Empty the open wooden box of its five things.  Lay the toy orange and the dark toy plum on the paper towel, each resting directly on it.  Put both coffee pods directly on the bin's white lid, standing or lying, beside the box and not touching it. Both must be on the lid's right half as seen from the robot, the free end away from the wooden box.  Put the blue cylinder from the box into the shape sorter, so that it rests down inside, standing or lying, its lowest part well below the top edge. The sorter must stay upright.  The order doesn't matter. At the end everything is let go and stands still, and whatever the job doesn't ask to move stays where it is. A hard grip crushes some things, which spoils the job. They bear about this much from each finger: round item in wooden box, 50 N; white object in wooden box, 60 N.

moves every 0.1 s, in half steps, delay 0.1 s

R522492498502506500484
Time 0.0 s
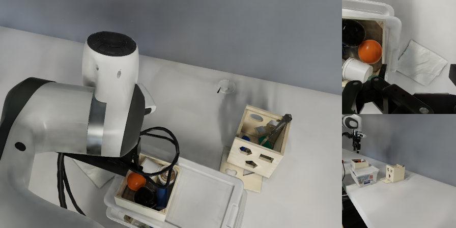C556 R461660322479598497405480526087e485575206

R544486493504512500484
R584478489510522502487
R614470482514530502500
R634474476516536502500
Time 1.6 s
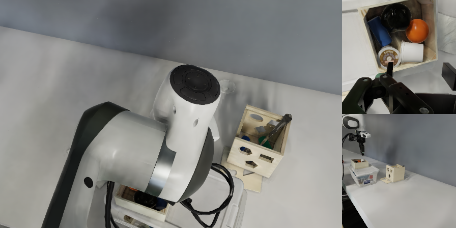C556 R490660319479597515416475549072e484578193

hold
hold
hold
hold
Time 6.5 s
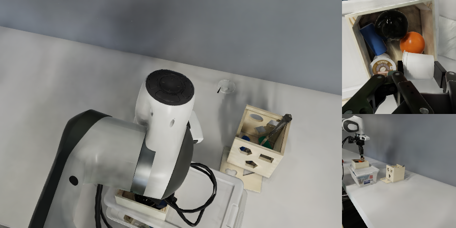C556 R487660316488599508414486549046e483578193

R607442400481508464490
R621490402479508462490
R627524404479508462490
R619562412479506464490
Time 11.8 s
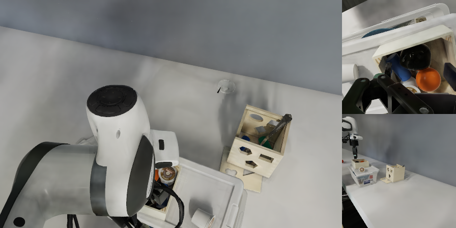C556 R484671305504600499422504563076e477580189

hold
hold
hold
hold
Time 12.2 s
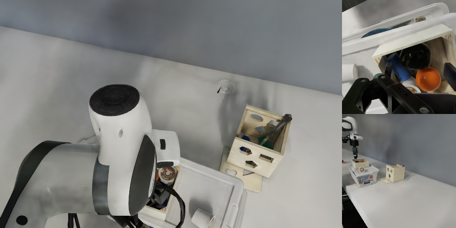C556 R484671306503600499422503563076e477580189

hold
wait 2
R504510506492510504491
R506520514484522510491
R506528514482526512493
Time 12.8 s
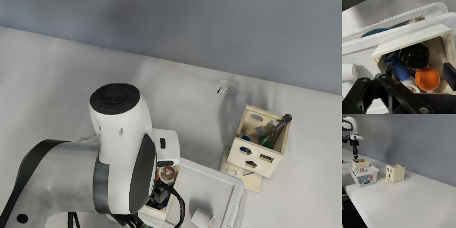C556 R483671306502600498424503565066e478579191

R508532510480526512500
R506528502484520508500
R504520496488514504500
R502514492492508500500
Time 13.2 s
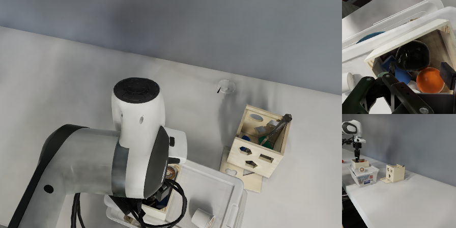C556 R484677308496600491430503571066e480577199

R502512492494506498500
R502512490496506498500
R502518490498506498500
R502524490
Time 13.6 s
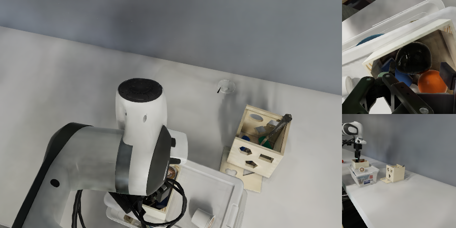C556 R484678308495599490430504572066e480576201

R500528490
R500530492
R500526492
R500526492
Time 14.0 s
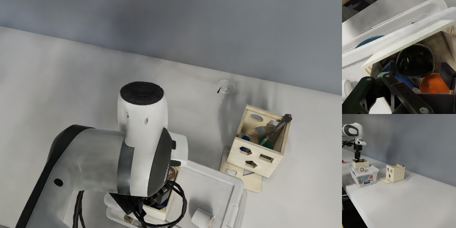C556 R484681308495599489430505572066e481576202

R500526492
R500526492
R500526492
R500520494
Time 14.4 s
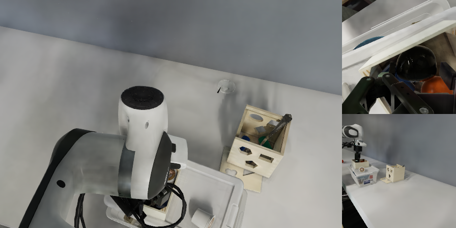C556 R484684307495599489430505572066e481576202

R500514494
R502510494
R502508494
R502508494
R502508494
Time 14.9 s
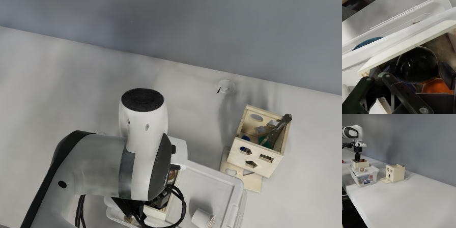C556 R484685307495599489431505572066e481576203

R502508494
R502504494
R504500496500502498460
R506498496500500498460
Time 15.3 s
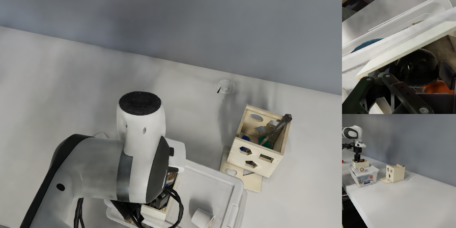C556 R483686307496599489432505573064e480576202

R504498498500500500460
R502498498500500500460
R500498498500498500460
R500498500500498500460
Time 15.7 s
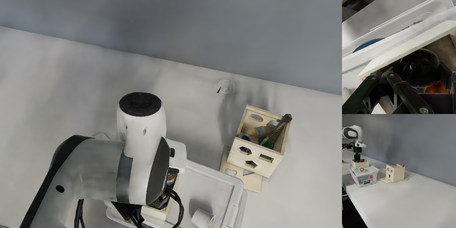C556 R484686306496599490432505573058e480576202

hold
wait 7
R500482504
R498464508
R496426516
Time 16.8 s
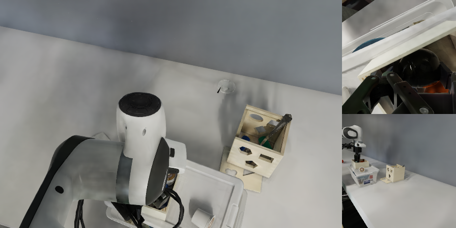C556 R484684307496600491432504573058e479577201

R496392520
R485368536
R477360548498502500490
R451398573498504498490
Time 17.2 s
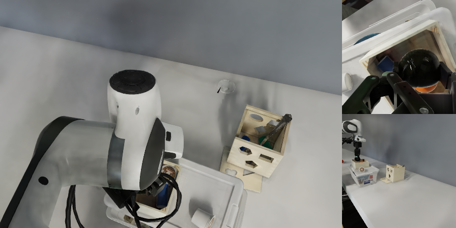C556 R481668312496600493430502572058e479577201

R427442591498504498490
R405500603496504496490
R398540609494504496490
R398568615496506496490
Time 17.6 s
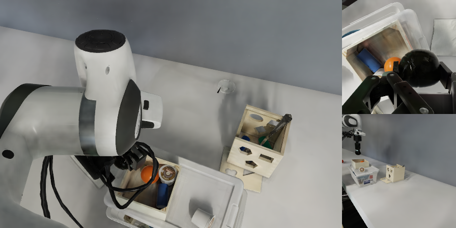C556 R469661323497600495430501571058e480576209

R400582617498506498490
R402594613
R404600609500506498490
R405608605
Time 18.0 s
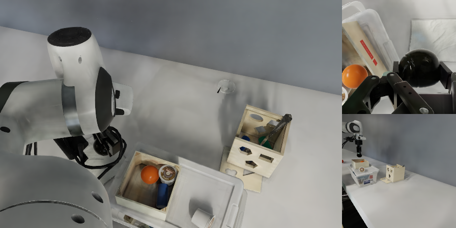C556 R453675339498600496430502572058e484577229

R405614601502506498490
R409622595502506498490
R413630591504506498490
R425636579502506498490
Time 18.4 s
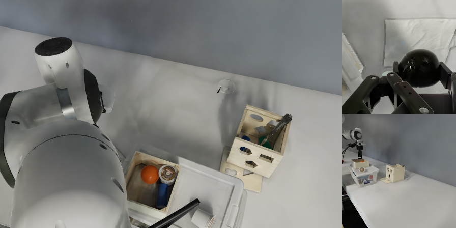C556 R441689349500600498430501572058e486582246

R435640571502506498490
R457622555502506498490
R475604540502506498490
R488580530502506498490
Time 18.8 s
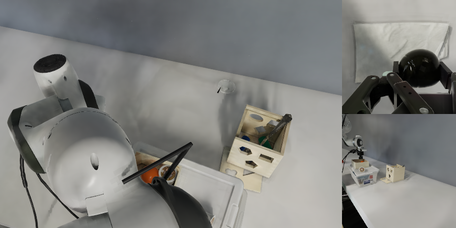C556 R433706355499600499430500572058e486589259

R496564522502506496490
R498544518502506496490
R498530514502504496490
R498522514502504496490
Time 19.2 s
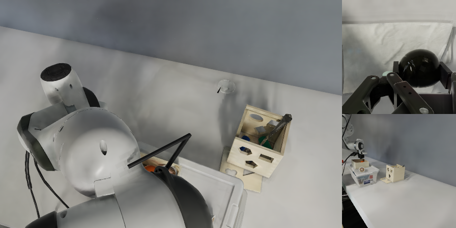C556 R433712356498600499430499572058e486593264

R498518512502504494490
R500518512502504494490
R500518512502504496490
R498516510
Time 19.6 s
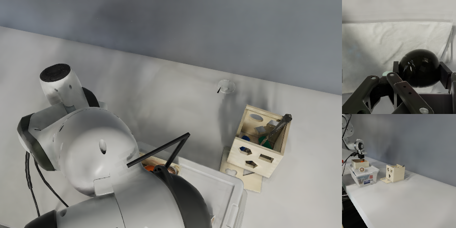C556 R433713357499600500431500572058e486593264

R498512508
R500506506
hold
hold
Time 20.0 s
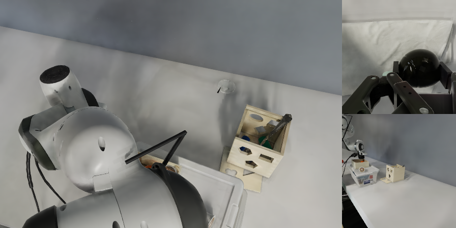C556 R433715358500600500432500573058e485594266

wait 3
R500498496
R500498496
R500498496
R500498496
R500498496
R502498496500500500514
